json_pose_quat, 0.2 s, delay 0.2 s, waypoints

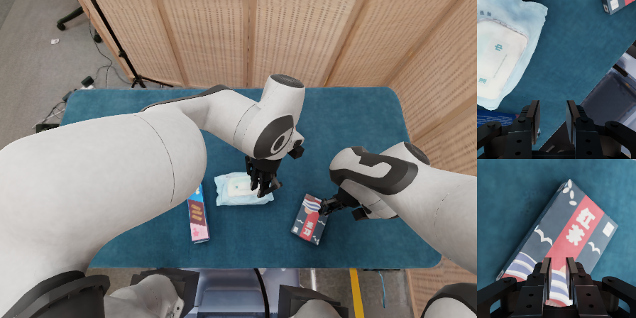R 331 -249 73, -27 33 -90, -28 87 40, 15. L 343 -23 193, -42 8 -90, -69 -67 27, 24. Camera 156 -5 867, 37 7 -93, 14 -99 -2
{"right": {"position": [0.331, -0.249, 0.073], "rotation": [0.109, 0.167, -0.962, -0.189], "gripper": 0.015}, "left": {"position": [0.343, -0.023, 0.193], "rotation": [0.053, 0.888, -0.403, -0.213], "gripper": 0.024}}

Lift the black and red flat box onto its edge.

{"right": {"position": [0.319, -0.261, 0.073], "rotation": [0.115, 0.094, -0.967, -0.207], "gripper": 0.009}, "left": {"position": [0.347, -0.068, 0.174], "rotation": [0.059, 0.906, -0.336, -0.249], "gripper": 0.013}}
